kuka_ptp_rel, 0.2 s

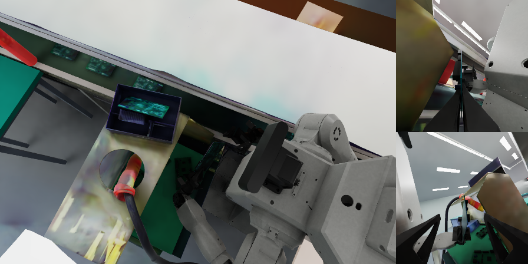R joints 51 0 -7 124 -47 8 73, 225 -130 293, 55 63 55, 84 -40 -38, 88. L joints -18 26 -20 -102 51 6 84, 278 42 227, -11 -85 51, -86 34 38, 2. Camera 244 141 1275, 13 -23 -96, -86 -51 0

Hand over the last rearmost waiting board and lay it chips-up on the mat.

R: GRIP(90.0)
L: PTP_REL {A1 -1.81, A2 2.43, A3 1.61, A4 0.03, A5 -0.72, A6 -4.63, A7 -2.34}
L: GRIP(0.0)
